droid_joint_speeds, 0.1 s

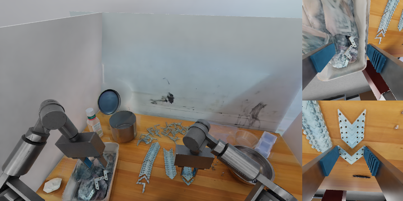R joints 148 -98 37 62 41 -104 -121, 388 -174 37, -1 0 -100, -11 -99 0, 49. L joints -124 -90 121 -104 -37 121 -43, 375 218 130, -3 -25 -97, -12 -96 25, 63. Torso joints 111. Base. Camera 53 0 691, 81 -1 -59, 0 -100 1

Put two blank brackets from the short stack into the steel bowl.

[0.16, 0.44, 0.54, 0.15, -0.09, -0.40, 0.57, 0.91, 0.00, 0.00, 0.00, 0.00, 0.00, 0.00, 0.00, 0.15, 0.000, 0.002, 0.003, 0.01]
